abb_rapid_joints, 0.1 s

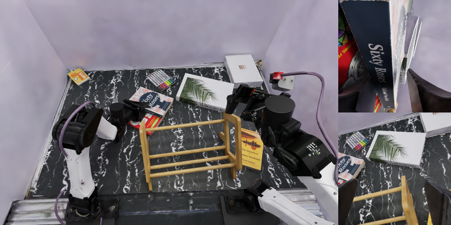R joints 30 42 61 -35 31 24, 249 -241 335, 97 -3 -24, -9 -97 -24, 93. L joints -15 120 43 58 13 -85, 448 109 43, 83 -46 -32, 28 -15 95, 40. Camera -119 4 830, 56 -1 -83, -4 -100 -2
T_ROB_R: MoveAbsJ [30.0,42.3,60.7,-35.1,30.8,23.8], vmax, fine, tool0;
T_ROB_R: g_MoveTo 92.8;
T_ROB_L: MoveAbsJ [-15.0,120.4,43.1,57.9,13.2,-85.4], vmax, fine, tool0;
T_ROB_L: g_MoveTo 39.9;

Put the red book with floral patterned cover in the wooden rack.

T_ROB_L: MoveAbsJ [-14.6,114.4,40.5,54.4,13.6,-85.4], vmax, fine, tool0;
T_ROB_L: g_MoveTo 21.8;
